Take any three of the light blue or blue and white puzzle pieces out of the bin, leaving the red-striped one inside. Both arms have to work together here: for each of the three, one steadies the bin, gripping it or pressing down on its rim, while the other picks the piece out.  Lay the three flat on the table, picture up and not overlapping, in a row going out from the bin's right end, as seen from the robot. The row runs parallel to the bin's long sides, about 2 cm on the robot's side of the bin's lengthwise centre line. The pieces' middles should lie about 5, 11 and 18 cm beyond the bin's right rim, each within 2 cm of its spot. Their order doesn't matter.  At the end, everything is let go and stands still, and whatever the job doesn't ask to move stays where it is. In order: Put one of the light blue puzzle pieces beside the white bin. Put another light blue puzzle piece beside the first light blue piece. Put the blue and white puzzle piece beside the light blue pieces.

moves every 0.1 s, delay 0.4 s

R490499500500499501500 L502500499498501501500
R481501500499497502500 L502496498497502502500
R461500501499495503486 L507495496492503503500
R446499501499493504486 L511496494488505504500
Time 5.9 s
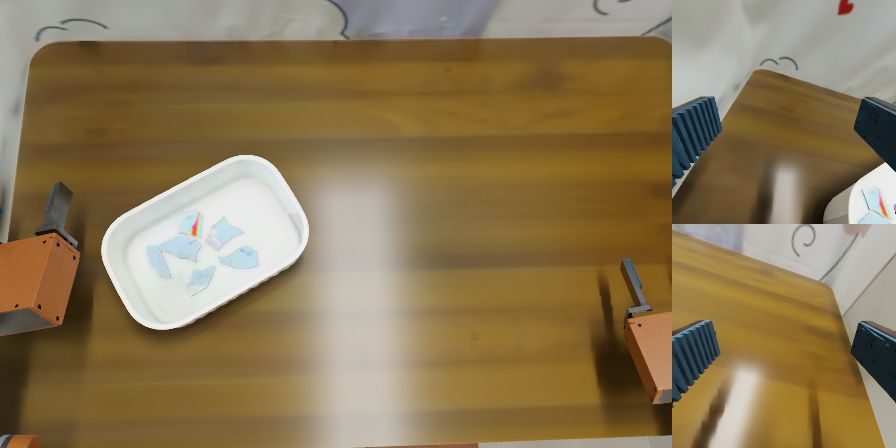C574 R609669287498539592595473514089e633662146 L414662306499535594596473511088e421675169

R437497501499491505483 L514492495487507505500
R436498502499491504488 L515492494485507506500
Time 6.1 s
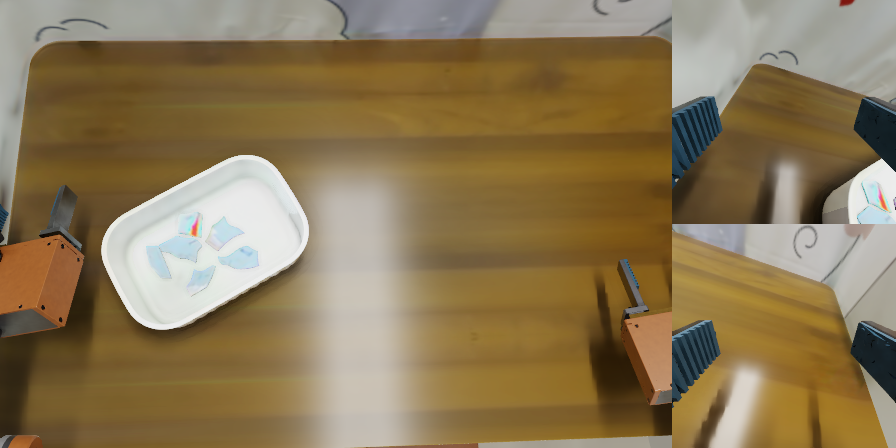C574 R605669286496539592595475515089e632663147 L415663305500538592596474511088e420676170

R435497502500492505484 L516491494485507506500
R435497501499492505488 L516491494485507505500e491493564
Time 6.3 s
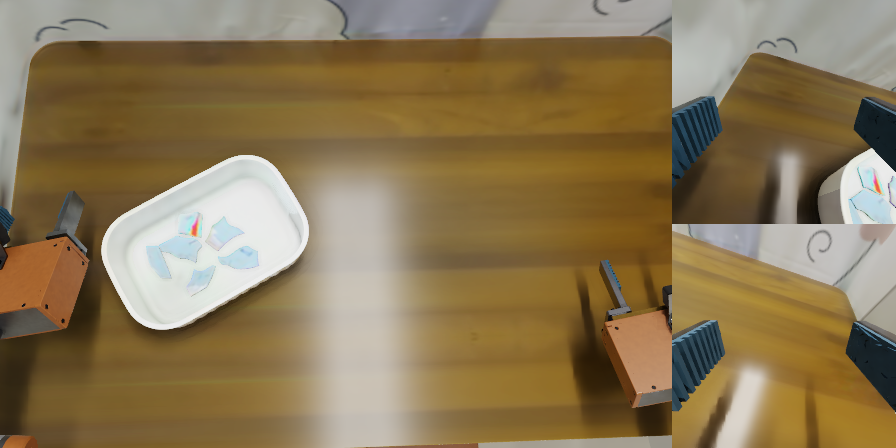C574 R594669286490540591595477521077e628665149 L417664303502548588597477510088e418676177

R435498501499491505483 L516491495485508505500e495489564
R434496502499491505488 L515491495485508506500
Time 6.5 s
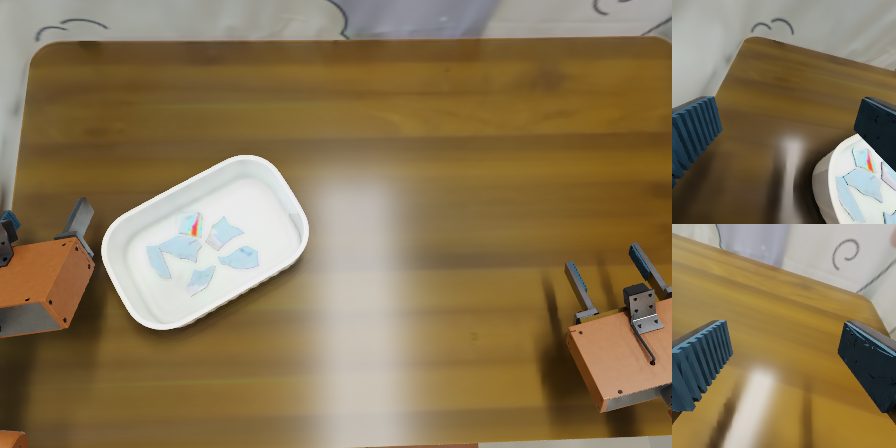C574 R580668286483540590594480527067e621668152 L421664301504559580598483508088e416677188

R434497501499491505484 L515492495485507505500
R434496501499491505488 L516493495485507505500
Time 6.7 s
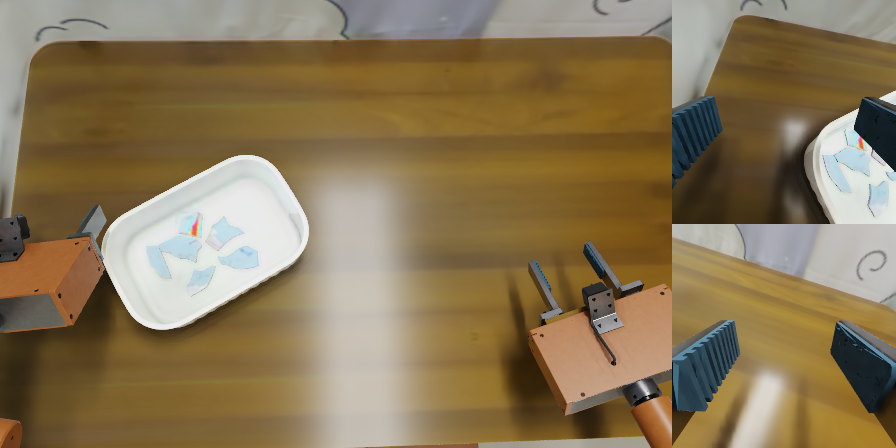C574 R564667286474539588593484534054e613671156 L426664298506572569599488503088e414675204

R435497501499491505483 L516493494485507505500
R435496501499491505487 L516493493485507505500
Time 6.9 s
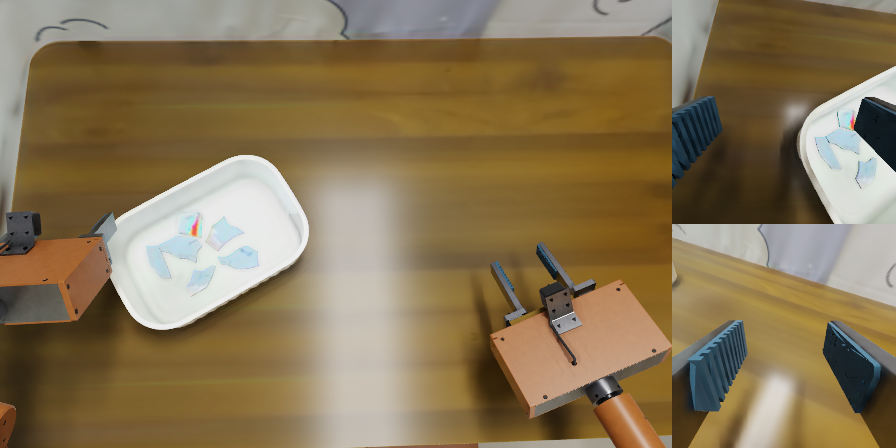C574 R554666286469539587591486539047e608672158 L428663297507579561600492500088e414673213

R434497500499491505483 L518495492485507505495
R434496500499491505488 L520497491484507505495
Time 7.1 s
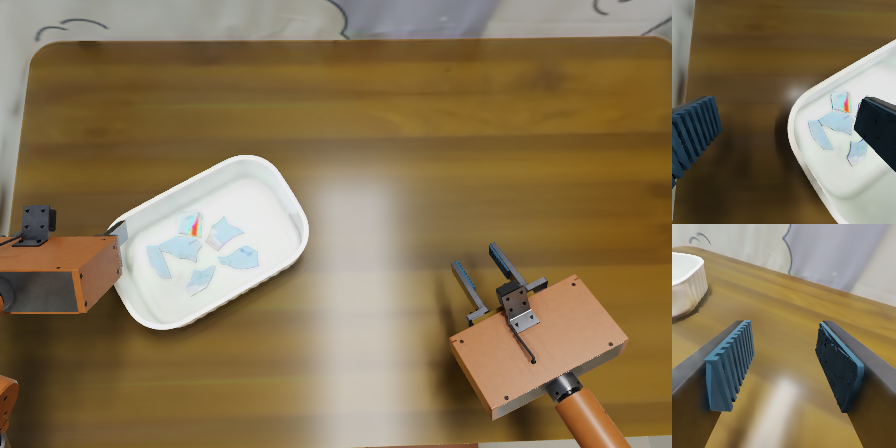C574 R540665286462538584589489545037e601673162 L432663295507586550600495495088e417669224

R435497501499491504487 L527500488484507504480
R436497502499491504491 L533502485485506504482
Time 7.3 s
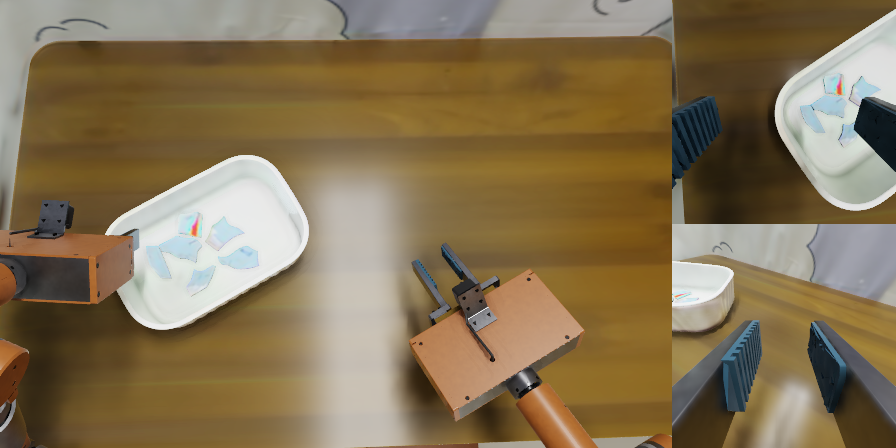C574 R527664286455537581586493550026e594674165 L436662292506592539600498491088e421665233

R446501506499493503489 L534504483486506503470
R455504510500495502493 L534504483488505502477
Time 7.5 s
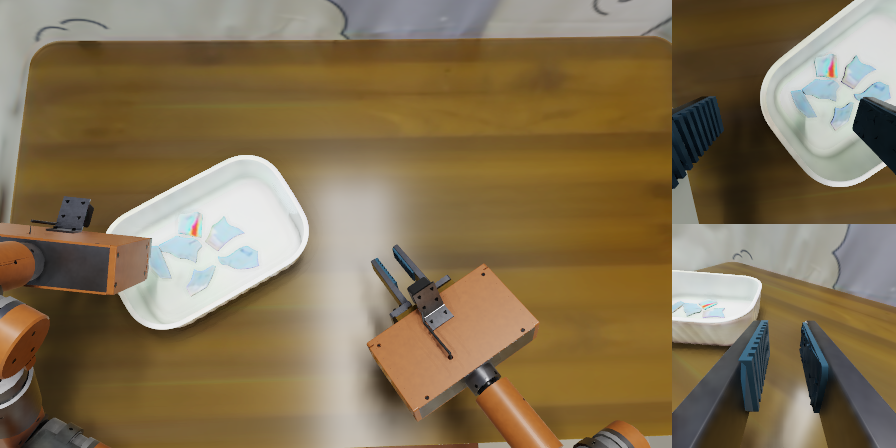C574 R513664286449536578583496556016e588674169 L440663290504597526599500486085e426661239

R472505511 L524503488492503501479
R485506509 L514501493495503501489
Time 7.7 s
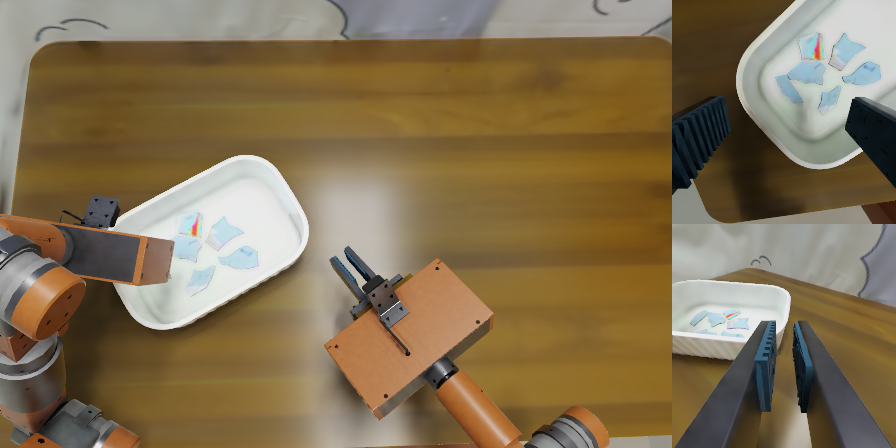C574 R500663287443535575579498561007e582674174 L447663287502599514598501481070e433659242

R494504505 L505500497498501501494
R498503500
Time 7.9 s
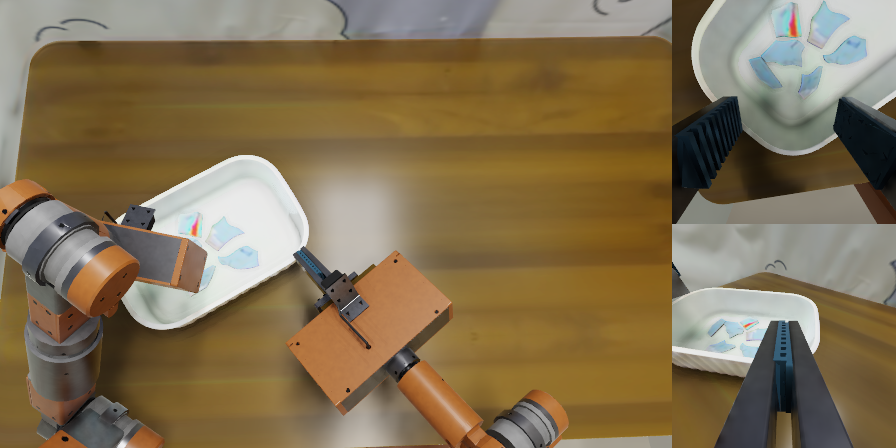C574 R490663289440533573577500564000e578673178 L455665283500600504597501477051e439658242

R499502499 L498498501
R499502499 L498498502
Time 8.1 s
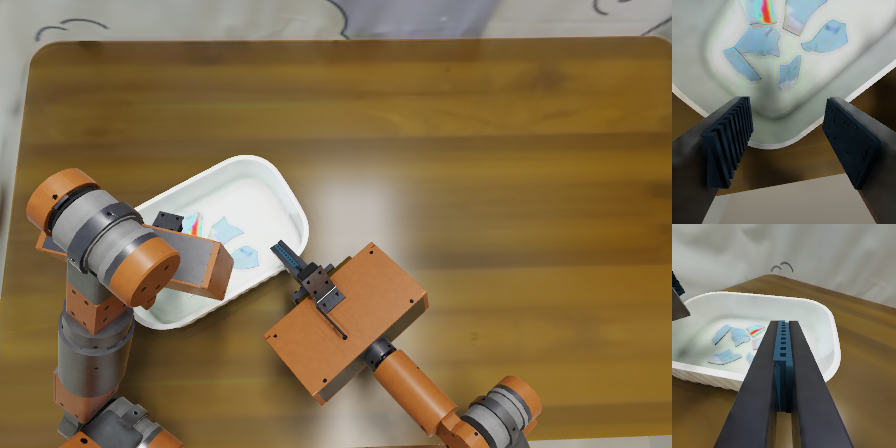C574 R487664290439533572576500564000e576673180 L458666281500600500597500475043e443657242

R498502499 L498499502
R498503499
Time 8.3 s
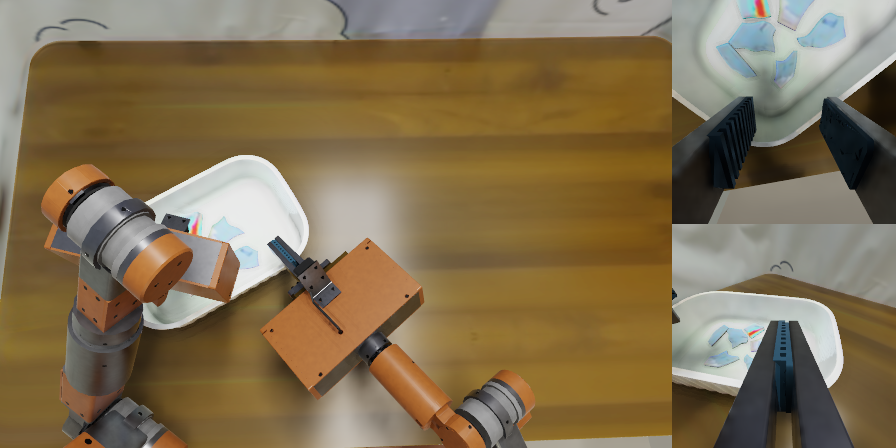C574 R487665291439533572576500565000e576673181 L459666281499600499597501475041e443657242

hold
hold
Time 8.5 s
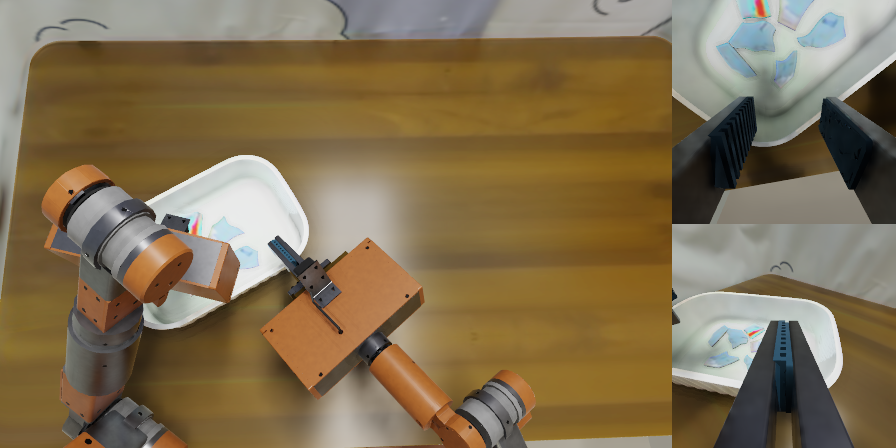C574 R487665291439533572576500565000e576673181 L459666281499600500597501475041e443657242

hold
R500506500500500500505 L500506502
R499512500 L501513503
R499517500499501500500 L501528506
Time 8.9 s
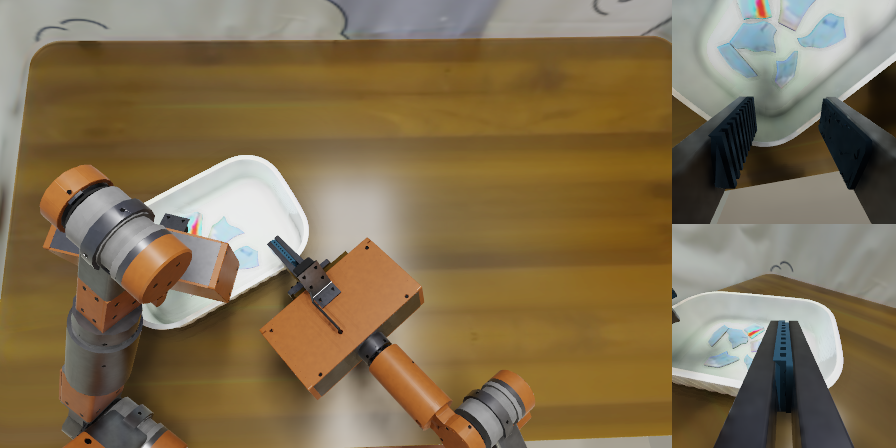C574 R487665291439533572576500565000e576673181 L459665281499600500597501475041e443657242

R499519500 L501540509
R500516499 L499541507
R500512499 L499538505
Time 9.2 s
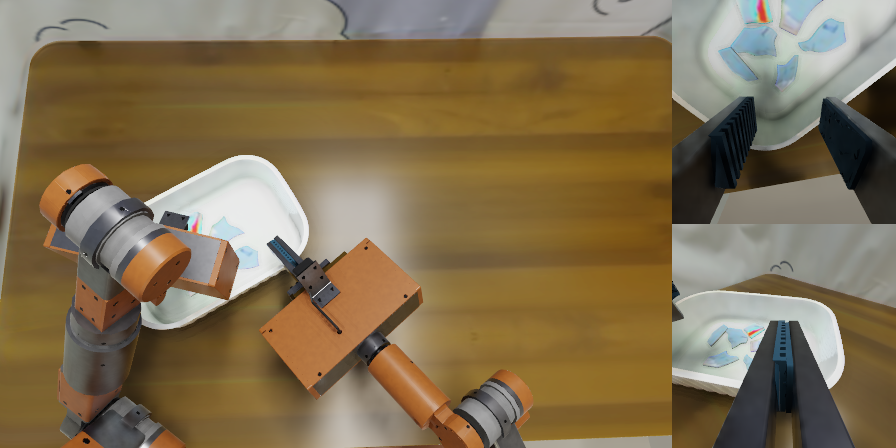C574 R486667291439533572576499564000e576673181 L459667282500600500597500476041e442658241

R500507500 L499525502
R500504500 L499514500
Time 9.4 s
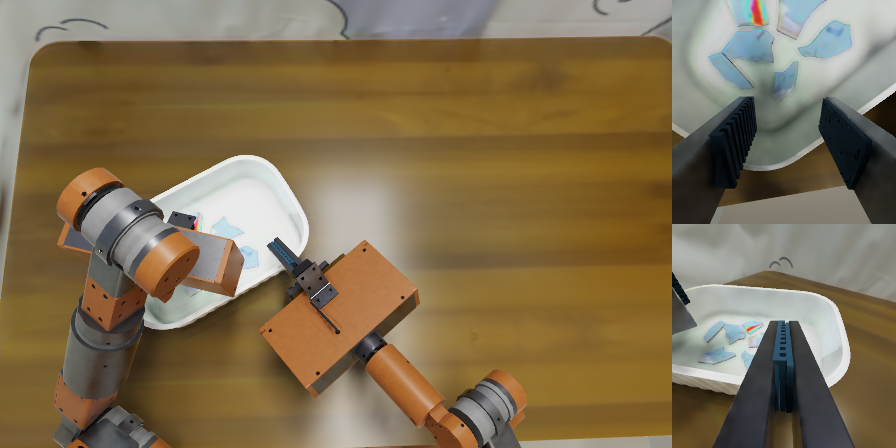C574 R486670291440533573577500564000e577673180 L460676284500600501597500475041e439661238

L500506500
hold
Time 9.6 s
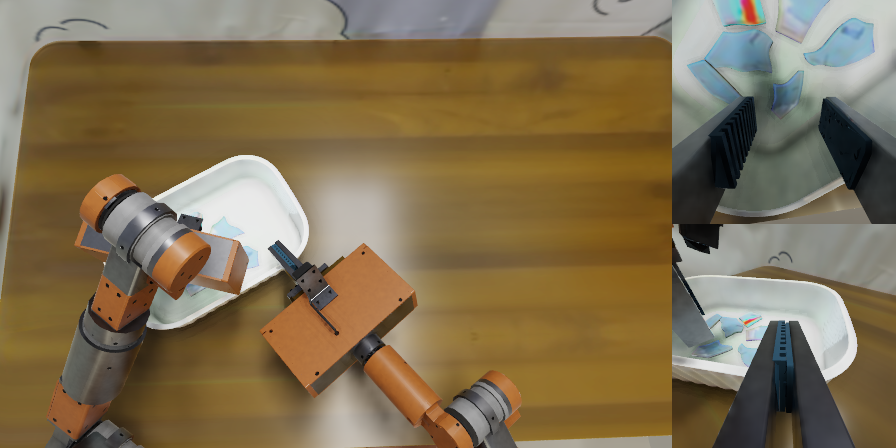C574 R486673291440534573577500564000e578673180 L460684286500600500597500475041e436663235

hold
hold
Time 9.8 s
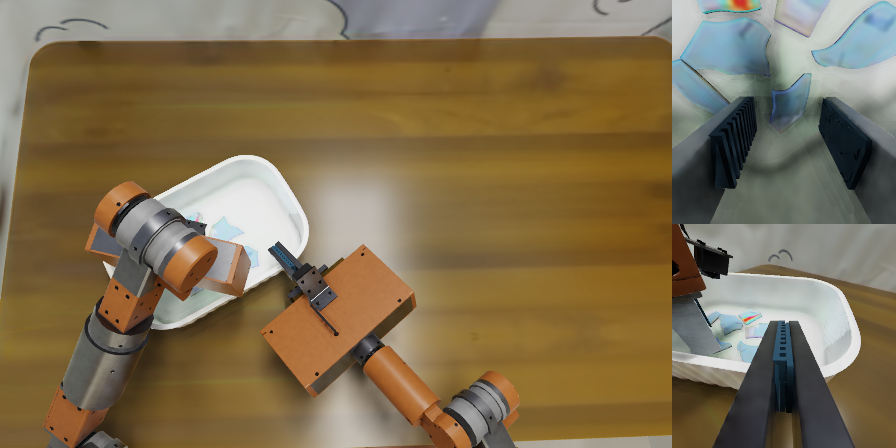C574 R486674291440534573577500564000e578674180 L460687286500600500597500475041e434664233

hold
R500502500
